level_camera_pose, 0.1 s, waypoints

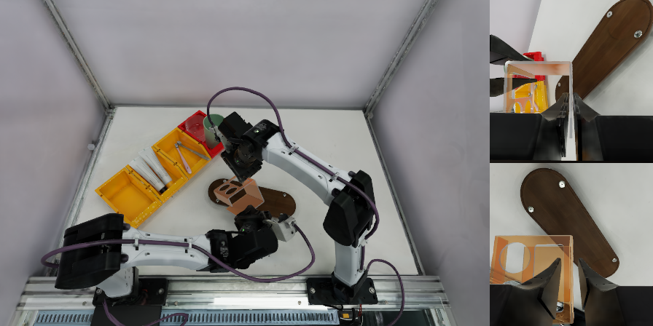R 13 708 419, -21 94 27, 77 -2 64, 25. L 41 726 316, 36 39 85, 41 75 -52, 4. Camera 862, 2 83 55, 100 -3 0
R503677355479594527577498564025 L510682329536539585541575448004

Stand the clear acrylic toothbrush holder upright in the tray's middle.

R503677355478594527576499564000 L510682329536539584540575448000
